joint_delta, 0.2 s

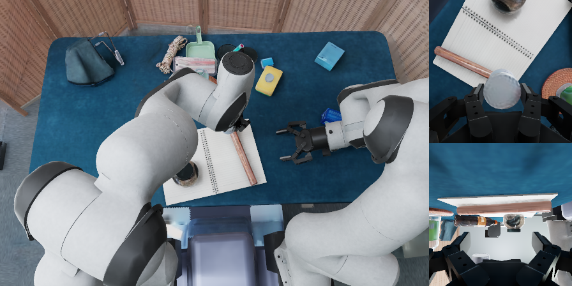R joints -30 23 3 -143 58 106 -32, 347 -208 84, -2 93 -37, -100 -2 -1, 85. L joints -1 -1 -35 -136 1 135 146, 401 -31 195, -1 2 -100, 73 69 1, 50. Camera 19 35 1126, 32 -2 -95, -6 -100 0

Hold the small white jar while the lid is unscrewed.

R492528496517494488491499 L476516478512502509478460
